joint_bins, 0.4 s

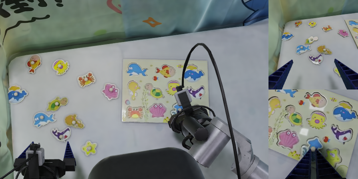R joints 0 -42 33 -125 -11 67 -55, 304 -199 24, 51 11 -85, 22 -97 1, 11. L joints 49 18 -12 -141 10 27 93, 250 223 116, 82 -11 -56, -15 -99 -2, 103. Camera 123 -13 1134, 24 -4 -97, -15 -99 0

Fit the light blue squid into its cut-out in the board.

131 129 128 129 134 122 130 0 128 128 128 128 128 128 128 255
